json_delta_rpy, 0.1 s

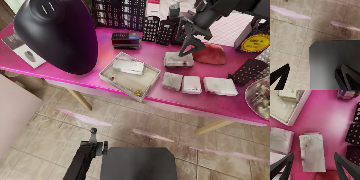R 568 -135 87, 1 34 -94, 100 -4 0, 79. L 284 250 -398, 27 0 -96, -1 -100 0, 99. Base. Camera 217 26 381, 50 0 -87, 0 -100 0

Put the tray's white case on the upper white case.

{"right": {"position": {"x": -2.1, "y": 20.3, "z": 1.7}, "rotation": {"roll": -0.1, "pitch": -0.2, "yaw": -2.1}, "grip": 0.80}}
